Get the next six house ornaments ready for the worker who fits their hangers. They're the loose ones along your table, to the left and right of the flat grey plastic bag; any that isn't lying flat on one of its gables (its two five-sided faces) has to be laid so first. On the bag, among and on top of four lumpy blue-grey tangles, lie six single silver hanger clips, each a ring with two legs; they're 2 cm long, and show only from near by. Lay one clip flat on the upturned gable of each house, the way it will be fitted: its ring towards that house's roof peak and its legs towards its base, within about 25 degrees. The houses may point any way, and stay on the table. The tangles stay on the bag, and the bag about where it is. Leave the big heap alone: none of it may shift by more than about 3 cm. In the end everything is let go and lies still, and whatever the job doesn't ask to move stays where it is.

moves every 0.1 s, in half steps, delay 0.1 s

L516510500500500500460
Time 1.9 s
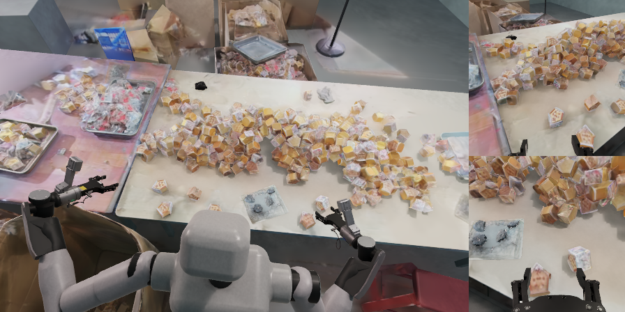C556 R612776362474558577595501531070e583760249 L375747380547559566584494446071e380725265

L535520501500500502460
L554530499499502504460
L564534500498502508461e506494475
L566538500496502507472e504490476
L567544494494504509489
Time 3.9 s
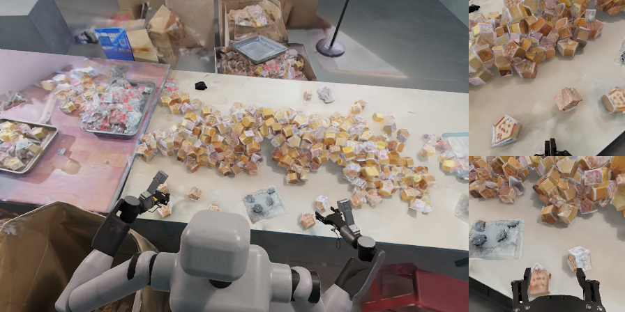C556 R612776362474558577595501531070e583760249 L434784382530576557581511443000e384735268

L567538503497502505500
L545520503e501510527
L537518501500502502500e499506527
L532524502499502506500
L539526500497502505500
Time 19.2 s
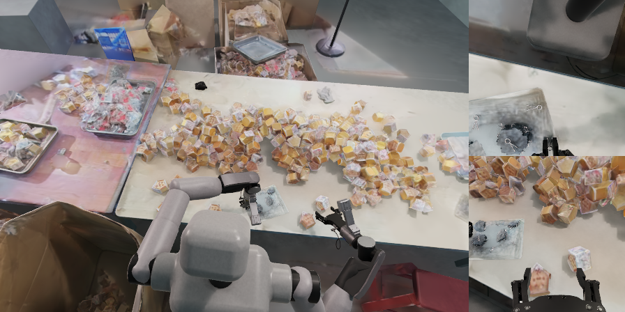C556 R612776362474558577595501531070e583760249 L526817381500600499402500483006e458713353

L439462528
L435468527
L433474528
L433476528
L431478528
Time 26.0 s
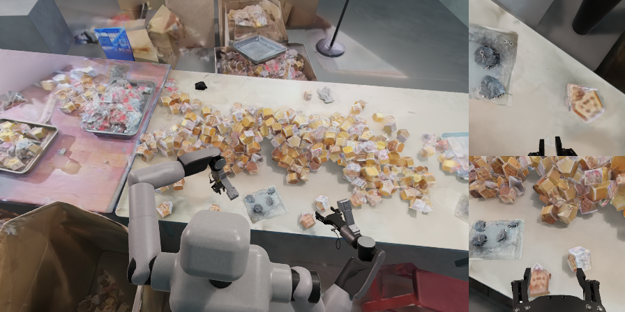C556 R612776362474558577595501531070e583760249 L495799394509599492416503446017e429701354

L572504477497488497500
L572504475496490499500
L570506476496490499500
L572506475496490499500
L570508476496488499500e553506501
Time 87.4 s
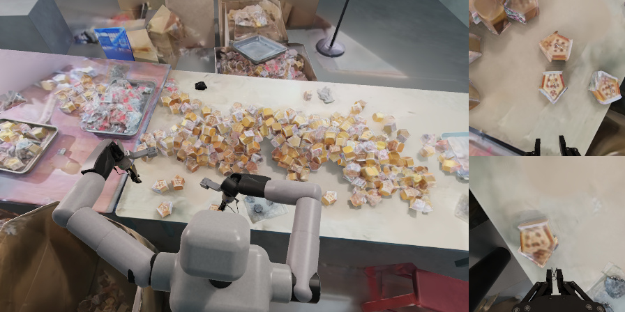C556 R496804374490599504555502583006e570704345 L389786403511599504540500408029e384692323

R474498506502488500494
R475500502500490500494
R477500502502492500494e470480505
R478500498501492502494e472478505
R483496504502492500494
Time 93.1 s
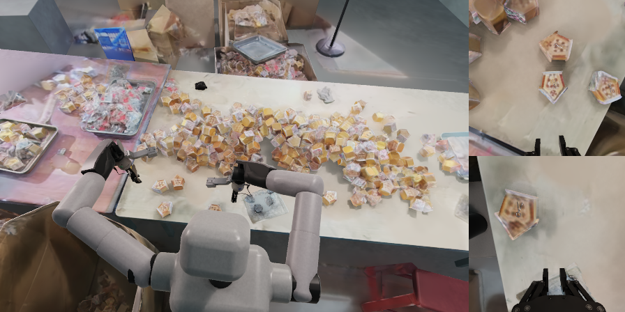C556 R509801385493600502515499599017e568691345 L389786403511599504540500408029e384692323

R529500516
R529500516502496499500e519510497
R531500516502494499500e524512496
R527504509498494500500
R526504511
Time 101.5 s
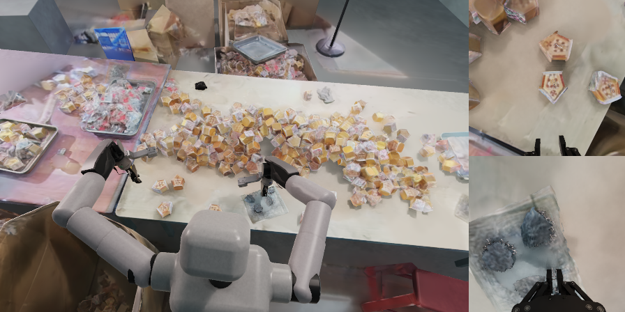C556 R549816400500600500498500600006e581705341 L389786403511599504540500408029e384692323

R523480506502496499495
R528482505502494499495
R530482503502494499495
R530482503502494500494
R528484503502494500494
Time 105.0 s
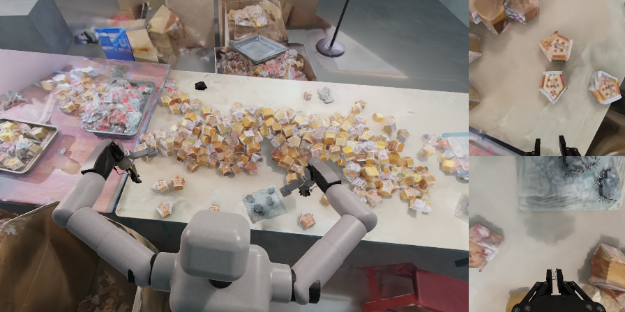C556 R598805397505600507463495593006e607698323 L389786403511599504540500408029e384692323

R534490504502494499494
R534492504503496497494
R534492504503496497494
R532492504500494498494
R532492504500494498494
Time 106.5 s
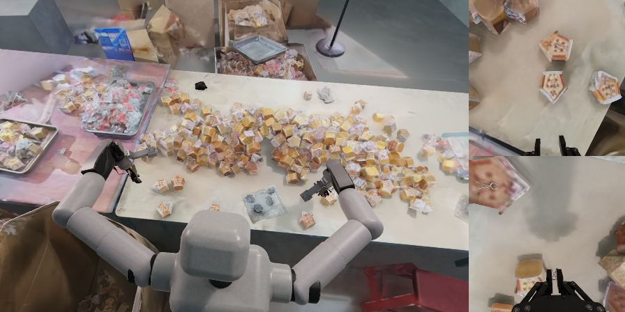C556 R620803396507599511449494586006e610700319 L389786403511599504540500408029e384692323

R533498500502496499494
R531500500500496498494
R529500499500496498494
R525500500500496498494
R523500500500496498494
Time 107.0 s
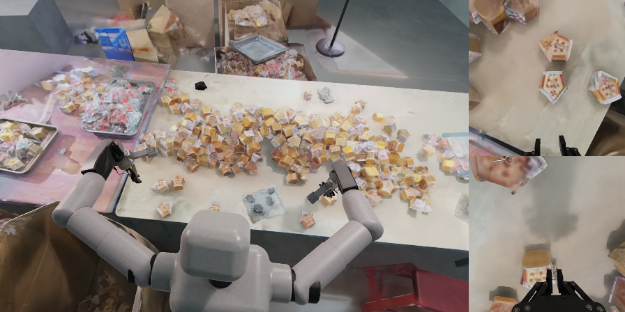C556 R627804396508599512446494584006e611700319 L389786403511599504540500408029e384692323

R523500500
R518498501500498498494
R516500502500496498494
R514502503
R512504501
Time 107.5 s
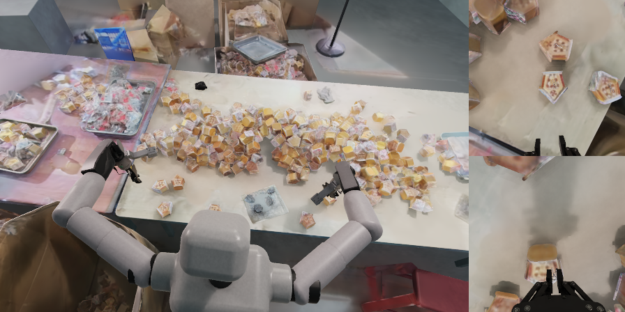C556 R631804395508599512444494582006e611701319 L389786403511599504540500408029e384692323

R510504501500498498494e501512496
R510504501e503512497
R510504501500498500494
R512502501
R509500504
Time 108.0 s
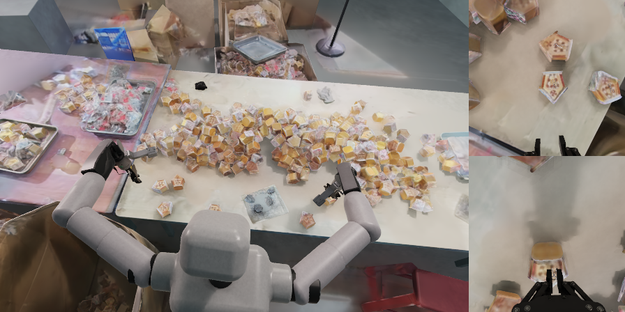C556 R634806395509599512442495581006e610703319 L389786403511599504540500408029e384692323

R508502502502498499494
R510502502
R510502501500498500494
R512502501
R510502502500498498494
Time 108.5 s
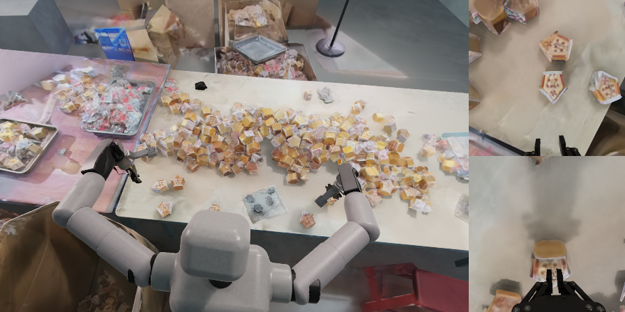C556 R636807395508599513441494581006e610704319 L389786403511599504540500408029e384692323

R508502502
R504500501
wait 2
R501498502
R501498502
R501498502
hold
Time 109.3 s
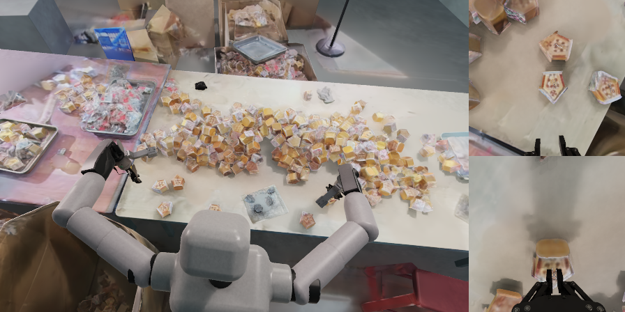C556 R637807395509599514441495580006e610705319 L389786403511599504540500408029e384692323

hold
hold
R500498500500498500524
R500498500500498500524
R500498502500500500519
R502500500500500500505
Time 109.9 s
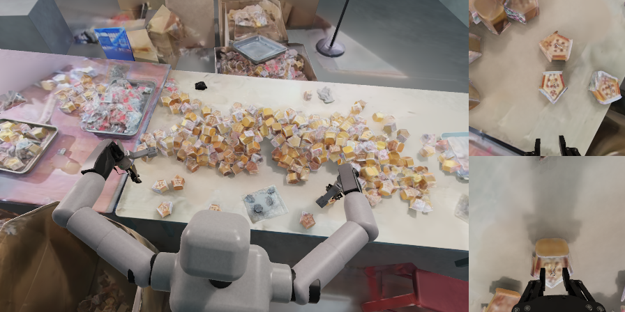C556 R637807395509599514440494580027e610705319 L389786403511599504540500408029e384692323

hold
hold
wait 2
R500492500
R500484500
R501472502
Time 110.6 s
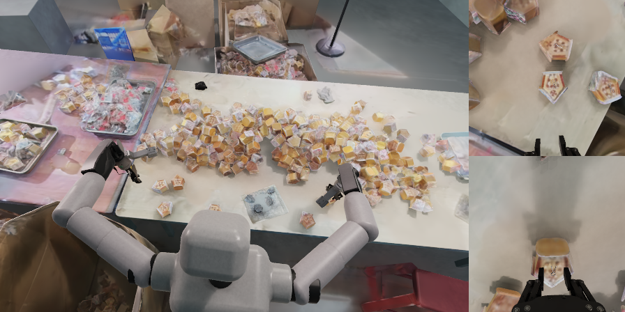C556 R637807395509599513440495580030e610704319 L389786403511599504540500408029e384692323

R503466505
R502464507
R502466507
R506466510
R510468511
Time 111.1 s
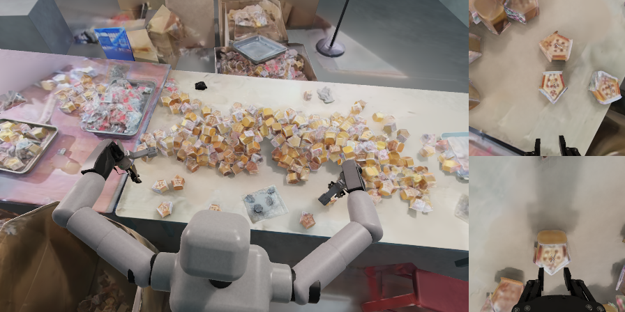C556 R638800395509599513440495580030e611701318 L389786403511599504540500408029e384692323

R511468513
R511468515
R511468515
R511468513
R509468513
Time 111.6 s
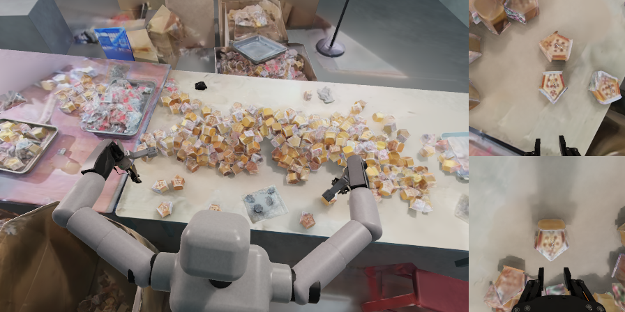C556 R641792397509599513440495580030e610699319 L389786403511599504540500408029e384692323

R509466513
R509466515
R509470513
R504480509
R500490506
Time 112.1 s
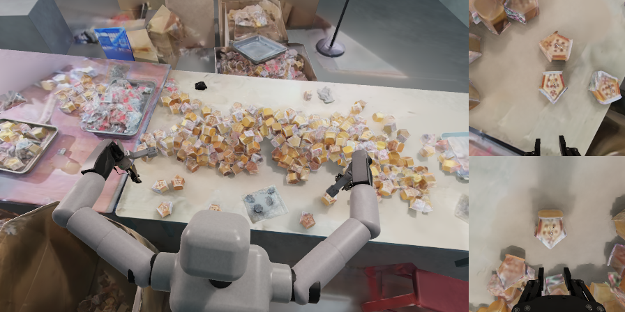C556 R643786399509599513440495580030e609698320 L389786403511599504540500408029e384692323

R499496504
R499496504
R499496504
R499496504
hold
hold
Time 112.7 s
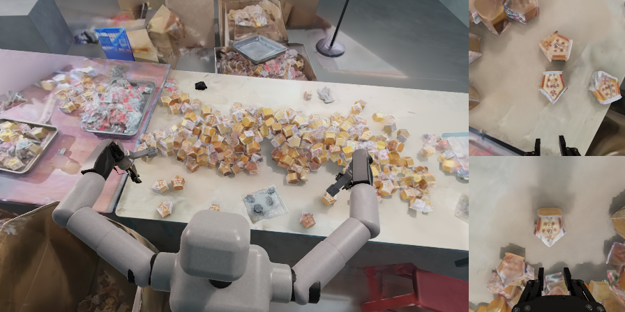C556 R643786400509599513440495580030e609698321 L389786403511599504540500408029e384692323

hold
hold
hold
hold
hold
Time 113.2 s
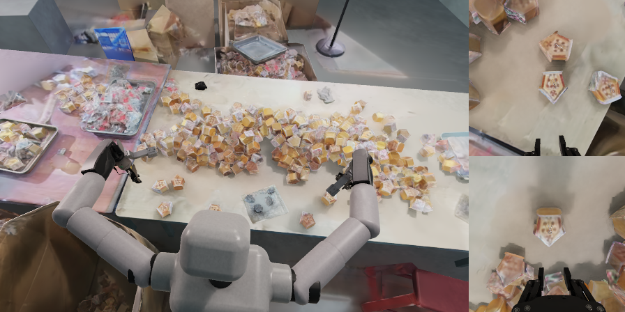C556 R643786400509599514440495580030e609698321 L389786403511599504540500408029e384692323

hold
hold
hold
hold
hold
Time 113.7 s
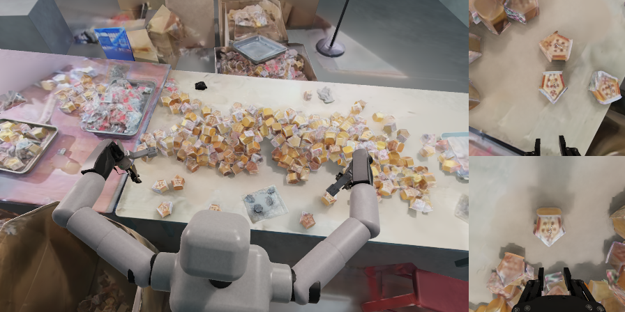C556 R643786400509599514440495580030e609698321 L389786403511599504540500408029e384692323

done
